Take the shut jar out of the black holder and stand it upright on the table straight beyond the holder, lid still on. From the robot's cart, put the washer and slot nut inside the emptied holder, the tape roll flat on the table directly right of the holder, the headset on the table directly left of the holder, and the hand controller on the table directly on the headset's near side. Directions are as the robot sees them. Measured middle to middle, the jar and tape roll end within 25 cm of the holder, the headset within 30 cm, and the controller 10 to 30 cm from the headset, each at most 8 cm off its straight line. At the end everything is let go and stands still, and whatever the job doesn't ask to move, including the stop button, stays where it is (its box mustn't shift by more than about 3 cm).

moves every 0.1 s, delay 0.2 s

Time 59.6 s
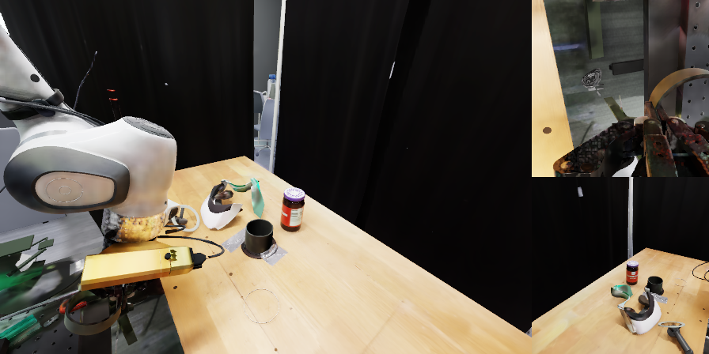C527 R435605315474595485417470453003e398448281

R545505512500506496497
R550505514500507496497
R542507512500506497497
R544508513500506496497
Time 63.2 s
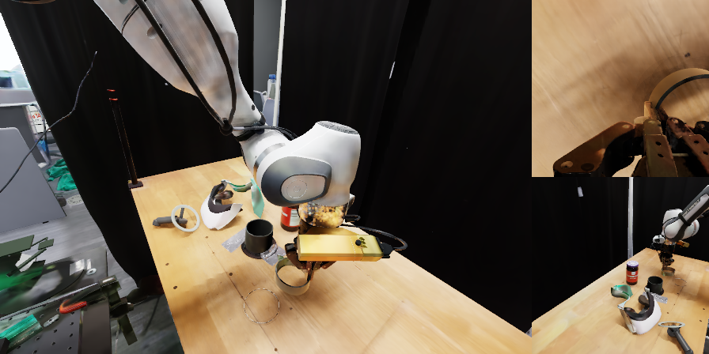C527 R528610336500600497400500496003e439473308

R506525515
R504526514
R502524514
R502522514503500500540
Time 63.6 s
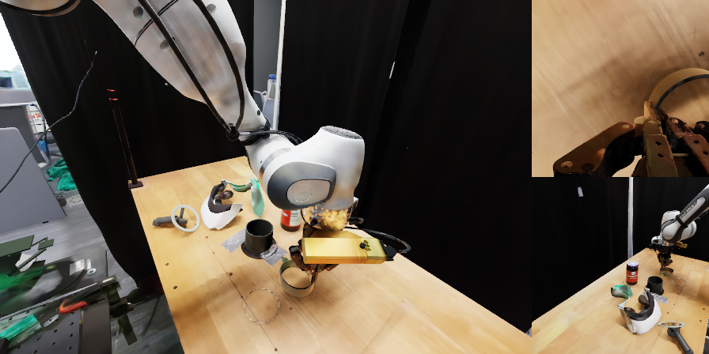C527 R530612336500600497400500496003e441476308

R501519514503500500540
R501518513503500500540
R501518513503500500531
R501518513503500500521
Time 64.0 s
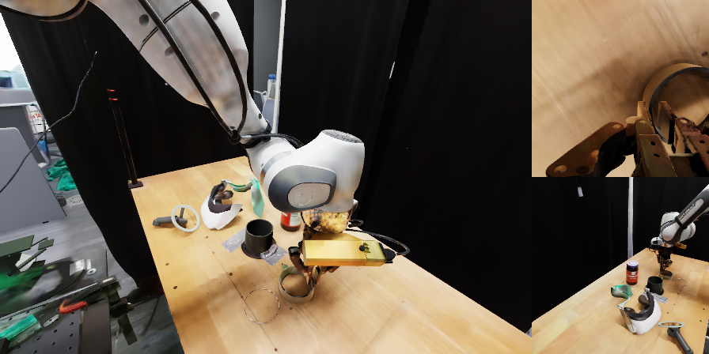C527 R530614336500600497400500496020e442477309

R502516511502500500512
R502512507
R503507503
R502501501
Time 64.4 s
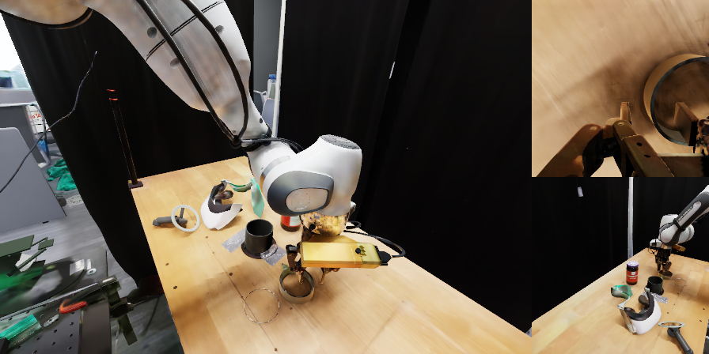C527 R530617339499600499400499497047e443479310

R501497499
R500496499
R498496499
R497497499
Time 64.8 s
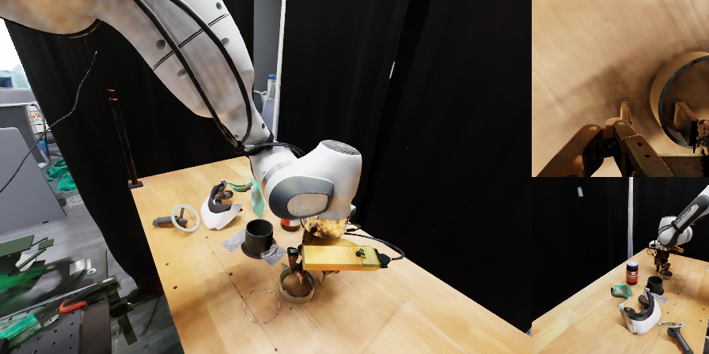C527 R531619340500600499400500497047e444481311

R496497499
R496497499
R496498499
R496498499
R496498499
R496498499
R496499499
R497499499
R498500499
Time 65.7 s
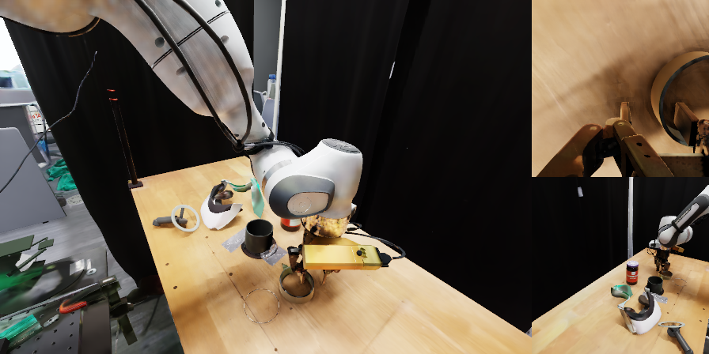C527 R531618340500600500400500497047e444480310

hold
hold
hold
hold
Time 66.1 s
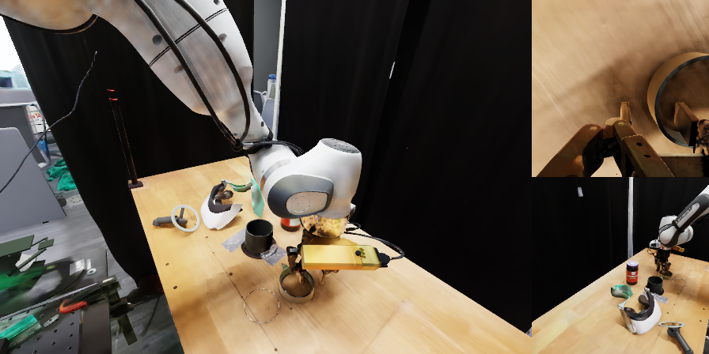C527 R531618340500600500400500497047e443479310

R499482499
R497464499
R477453496498502500500
R457448491495504501500
R444460488493506501500
R438474488492507502500
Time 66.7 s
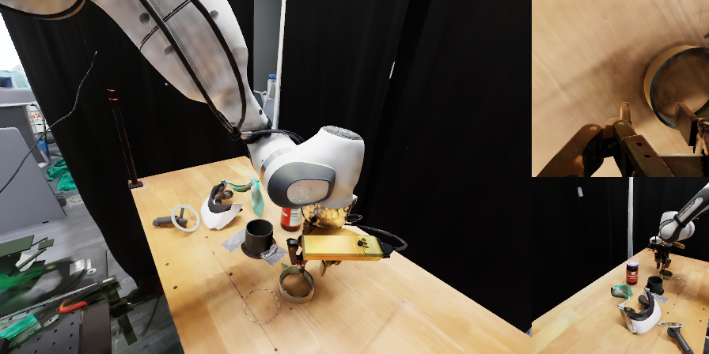C527 R529611340500600500400500497047e440475308

R440486488492508501500
R455493487493506501500
R458495487493506500494
R460494488493507500494
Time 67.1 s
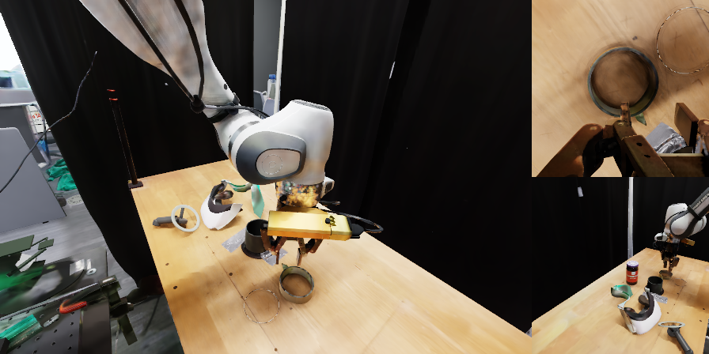C527 R513603339497600495400497502047e429465306

R457493488493507499495
R465493491494506499500
R464491491494506499500
R462491491494507499500
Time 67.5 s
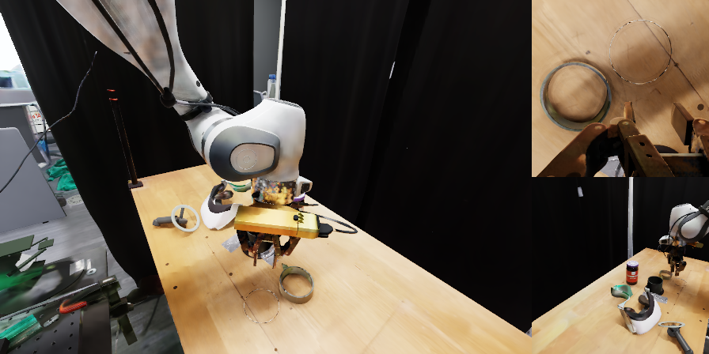C527 R500603337495599489400495508040e423460304

R458490490493507499500
R465491491494506499500
R464490491494506499500
R463490490494507499500
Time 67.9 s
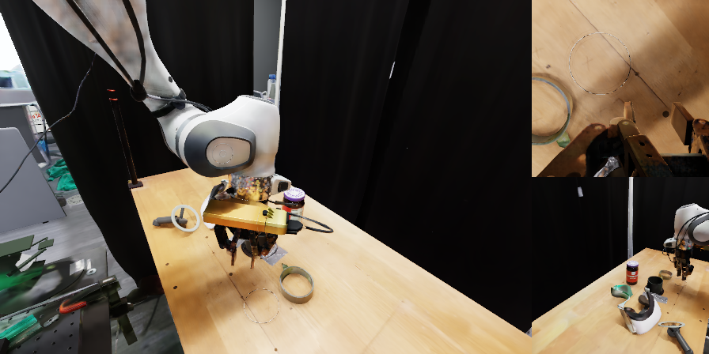C527 R487602336493599485401495513040e417457301

R459490490493507499500
R467490492495506499500
R465490493495506499494
R464489493494506499494
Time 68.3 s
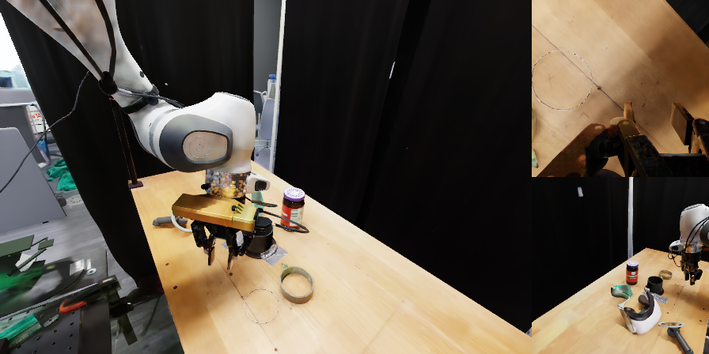C527 R475601334491598480402495518040e412454298

R459489492493507499495
R467490495494506499500
R466490495495506498500
R465490494494506498500
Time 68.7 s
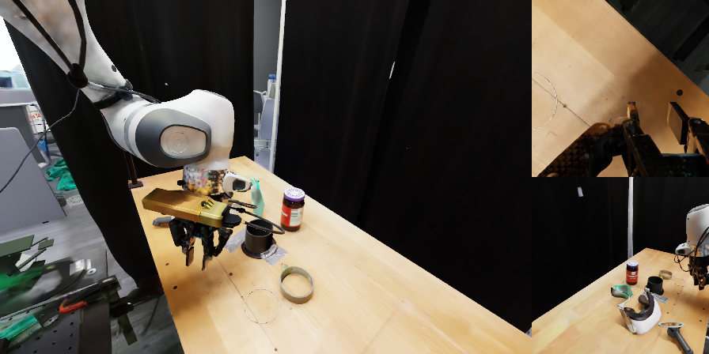C527 R461600332488596475403494524034e407451293

R460490493494507498500
R468490495495506498500
R467490496495506498500
R465489495494506498500
